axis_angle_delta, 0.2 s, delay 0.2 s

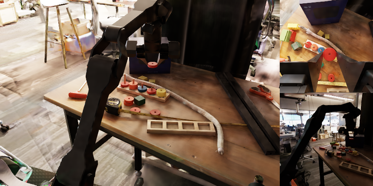R 511 31 142, 44 18 -88, 38 -92 0, 33. Camera -299 -334 519, 77 40 -50, 46 -89 0

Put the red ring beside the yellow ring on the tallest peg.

position: -0.1 0.1 1.6; rotation: 0.02 -0.08 -1.00 17.1; gripper: 2.6
